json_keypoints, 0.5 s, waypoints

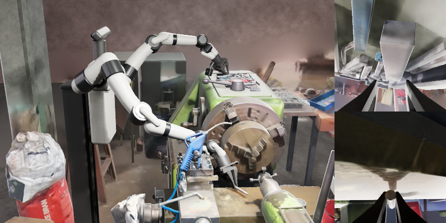R 627 -286 -254, 45 -47 -75, 77 63 7, 10. L 601 505 44, 54 31 -79, -62 78 -12, 30. Camera 494 -1751 610, -10 93 -34, 99 11 0
{"right": {"points": [572.5, -229.5, -163.6, 615.6, -295.8, -255.1, 638.5, -277.1, -253.0]}, "left": {"points": [537.1, 468.7, 138.3, 586.1, 525.0, 41.1, 616.9, 485.9, 46.9]}}

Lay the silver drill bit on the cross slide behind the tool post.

{"right": {"points": [571.6, -227.4, -172.2, 617.3, -289.5, -264.7, 632.5, -276.6, -263.7]}, "left": {"points": [537.2, 469.5, 125.0, 585.5, 526.2, 27.4, 617.7, 485.8, 33.7]}}
